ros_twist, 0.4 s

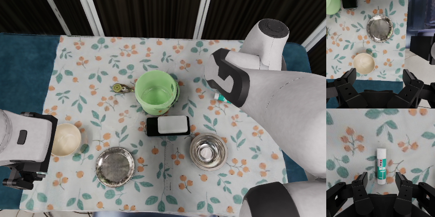R 625 -250 88, -1 0 -100, -96 28 1, 52. L 333 251 318, 2 -1 -100, -100 0 -2, 85. Camera 257 -8 834, 36 0 -93, 4 -100 1

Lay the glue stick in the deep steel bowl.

right_twist: {linear: {x: -0.001, y: 0.002, z: -0.075}, angular: {x: 0.00, y: 0.00, z: 0.00}}
right_gripper: {position: 0.052}
left_twist: {linear: {x: 0.000, y: 0.000, z: 0.000}, angular: {x: 0.00, y: 0.00, z: 0.00}}
left_gripper: {position: 0.085}
